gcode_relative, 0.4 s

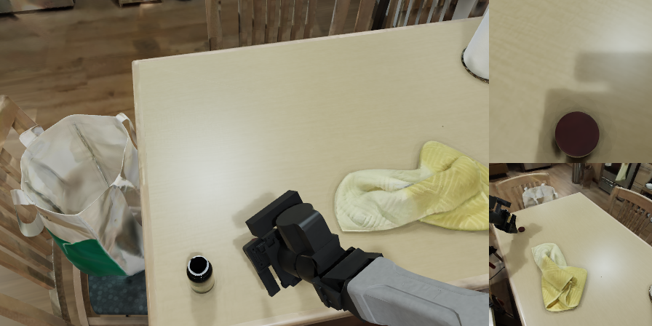R 318 175 48, 59 33 -74, 49 -87 1, 68. Camera 44 284 797, 56 -9 -83, -16 -99 0

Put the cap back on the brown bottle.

G91 G1 X29.0 Y12.8 Z-9.1 A0.1 B0.0 C-0.1 S67.9
